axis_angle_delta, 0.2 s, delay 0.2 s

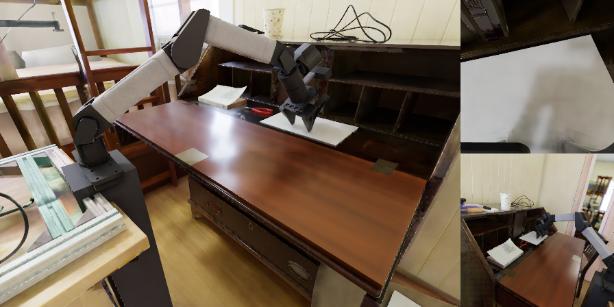R 567 -228 15, 59 -14 -80, -23 -97 0, 74. Camera -76 -588 303, 59 65 -49, 73 -68 -2

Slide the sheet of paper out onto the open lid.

position: -7.6 0.1 -0.4; rotation: 0.41 0.91 -0.02 2.6
